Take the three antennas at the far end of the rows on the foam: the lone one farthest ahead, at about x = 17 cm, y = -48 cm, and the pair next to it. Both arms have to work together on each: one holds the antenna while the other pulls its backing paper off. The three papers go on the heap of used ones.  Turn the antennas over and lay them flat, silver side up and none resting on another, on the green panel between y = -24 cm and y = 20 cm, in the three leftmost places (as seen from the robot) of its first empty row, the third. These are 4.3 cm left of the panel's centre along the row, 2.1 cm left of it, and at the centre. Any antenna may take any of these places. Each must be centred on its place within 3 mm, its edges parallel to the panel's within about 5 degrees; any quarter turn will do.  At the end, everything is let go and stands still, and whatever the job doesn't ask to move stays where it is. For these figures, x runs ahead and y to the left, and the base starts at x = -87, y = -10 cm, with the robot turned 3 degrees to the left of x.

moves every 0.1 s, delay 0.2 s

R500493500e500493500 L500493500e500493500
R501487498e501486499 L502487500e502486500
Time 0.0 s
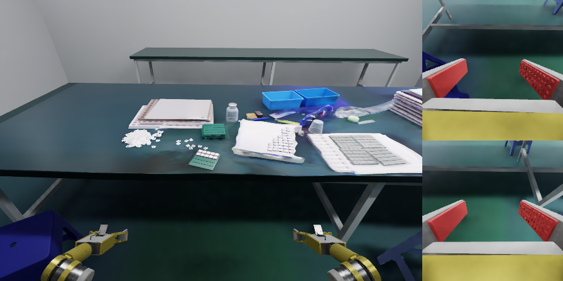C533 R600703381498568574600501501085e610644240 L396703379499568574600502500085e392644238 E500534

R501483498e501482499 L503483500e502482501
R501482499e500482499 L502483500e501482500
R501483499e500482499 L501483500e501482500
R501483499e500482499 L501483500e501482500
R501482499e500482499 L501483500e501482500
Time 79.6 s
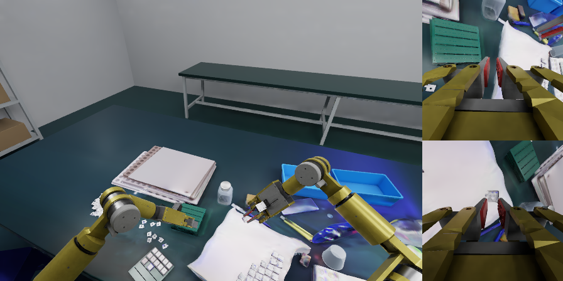C533 R534676378450585515456460580018e609621299 L485672368552578534583461461012e402636280 E500534

R462492522502508518490 L529491518505494489500
R463492522502508518490 L524497517503495492500
R466493520502508517490 L519502515501497495500e502496507
R475494515502506513490 L515505514e496492514
R484497508501503508490 L511506512
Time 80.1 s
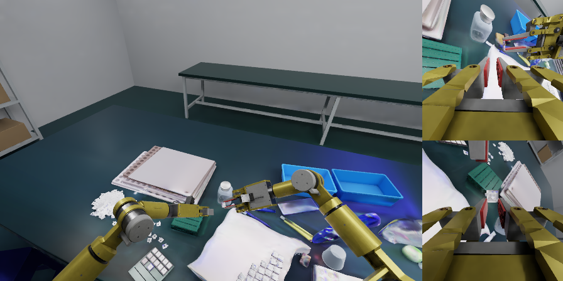C533 R513671391427562529486445582018e600627294 L500668378562564546579448467012e407637277 E500534

R492499505500501504490e506498503 L508505509
R498499501e512497505 L505504506
R502500501 L503501503e493495509
Le491496507
hold
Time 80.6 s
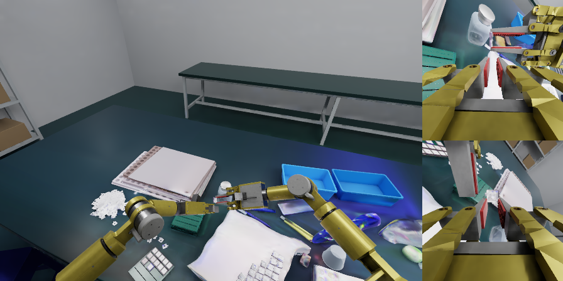C533 R506670394422553532496443582018e598627293 L505671383562563547578447468012e407635282 E500534

hold
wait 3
L499500501499499499500
L500499501497497498500
L500498502494495496500
L500498504493493494500e497497505
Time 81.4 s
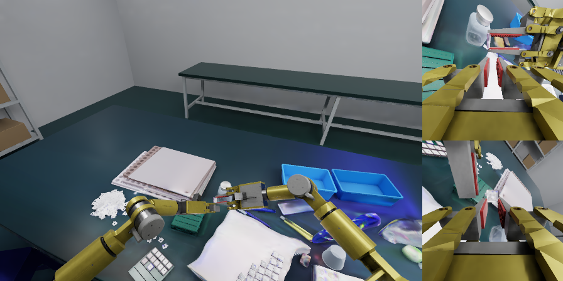C533 R506670394422553532496443582018e599627293 L505671384562563547578446469012e405634283 E500534

L500497505492491494500e497496505
L500498504491491494500
L500497504492491494500
L500497504492492494500
L500498503494494495500e493496507
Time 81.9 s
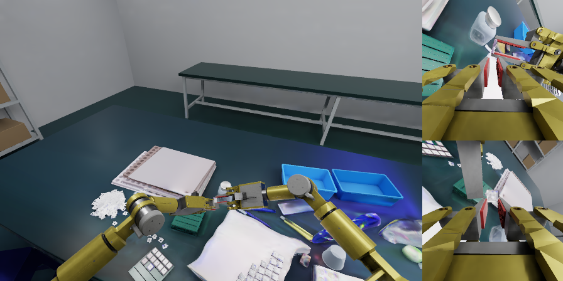C533 R506670394422553532496443582019e599627293 L505670386562563547575434489012e406633284 E500534

L500498503497496497500e488495509
L498500501
hold
hold
hold
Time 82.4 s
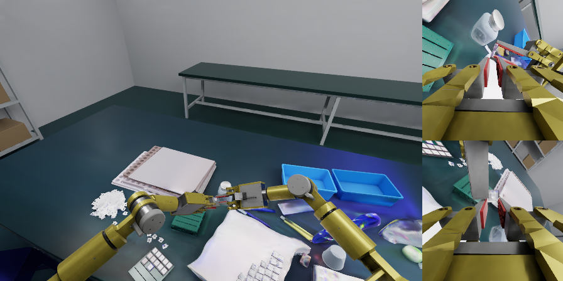C533 R506670394422553532496443582019e599627293 L505669387562562548571430500012e405632286 E500534

hold
L500500501
hold
L500499500
L501498501e491495508
Le491495508
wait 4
